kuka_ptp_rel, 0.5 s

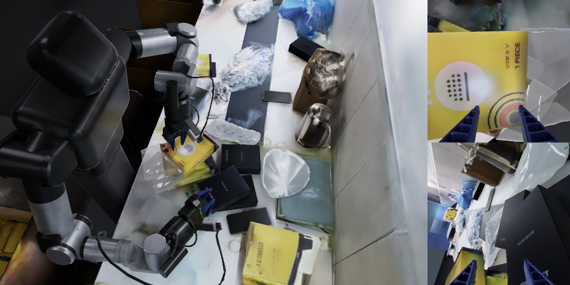R joints -10 -24 3 -93 -97 60 -107, 397 -65 174, 45 86 -22, 31 -39 -87, 48. L joints -53 58 -45 -138 76 89 36, 230 91 211, 2 -26 -97, -53 -82 21, 43. Camera 491 -474 1159, -11 54 -84, 98 21 0

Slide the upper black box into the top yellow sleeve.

R: PTP_REL {A1 12.18, A2 10.09, A3 -3.29, A4 2.77, A5 -8.98, A6 -2.38, A7 -6.69}
R: GRIP(64.6)
L: PTP_REL {A1 -0.19, A2 0.10, A3 -0.24, A4 0.01, A5 0.06, A6 -0.22, A7 -0.08}
L: GRIP(42.3)
